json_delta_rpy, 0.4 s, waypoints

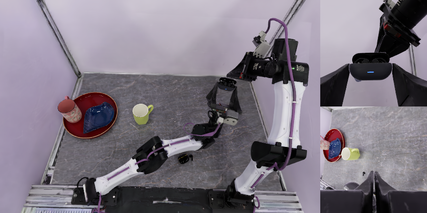R 420 -257 385, 67 51 -54, 22 -83 -52, 0. L 358 -232 372, 60 -22 77, -20 -97 -12, 68. Camera -101 24 939, 54 0 -84, 2 -100 1

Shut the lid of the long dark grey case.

{"right": {"position": {"x": -13.8, "y": 6.1, "z": -4.6}, "rotation": {"roll": 1.0, "pitch": -1.9, "yaw": 1.5}}, "left": {"grip": 0.54}}
